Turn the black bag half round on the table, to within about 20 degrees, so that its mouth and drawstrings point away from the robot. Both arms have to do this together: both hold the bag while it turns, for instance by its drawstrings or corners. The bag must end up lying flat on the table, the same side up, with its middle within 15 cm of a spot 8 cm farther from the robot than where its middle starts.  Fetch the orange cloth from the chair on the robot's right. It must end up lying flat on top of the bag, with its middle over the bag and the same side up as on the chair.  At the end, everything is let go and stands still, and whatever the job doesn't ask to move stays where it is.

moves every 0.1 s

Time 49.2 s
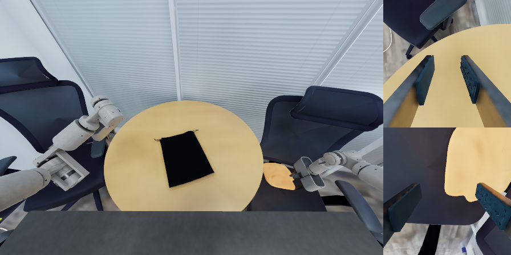C544 R670701335511599508508491599069e673589271 L385632373458587527538489592033e379597311 E500545

R500503500e504503500 L500503500e499504504
R500502499e504503500 L500502500e499504504
Re505502500 Le499504505
Re505502500 Le499503505
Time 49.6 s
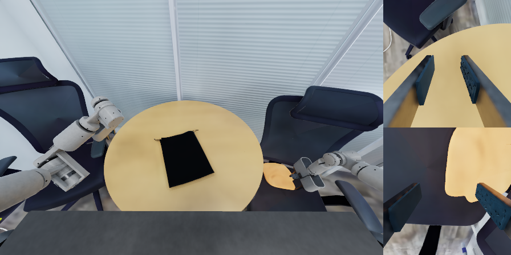C544 R670702335511599508508491599069e672590271 L385633373458587527538489592033e379598311 E500545

Re505502501 Le498503505
Re505501501 Le498503505
Re504501501 Le498503505
Le498503505
Le498503505
Le498503505
Le499503505
R499506501
R499512502500501500500
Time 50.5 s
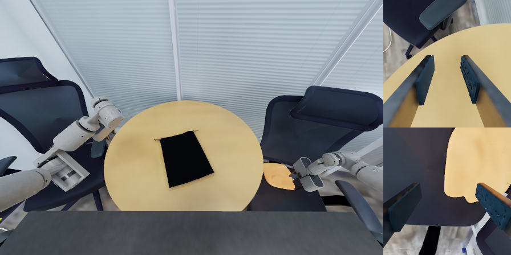C544 R670703336511599508508491599069e671591271 L385633373458587527538489592033e379598311 E500545

R497522504500503501488
R497531505500505501488
R495536505500505501482
R495538505500505502486
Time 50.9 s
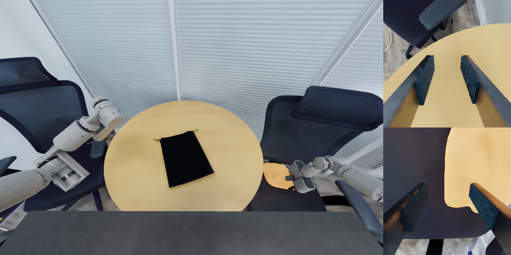C544 R669714337511599507514491599053e666598274 L385633373458587527538489592033e379598311 E500545

R496534504500504501492
R496530503
R496524502
R498519501
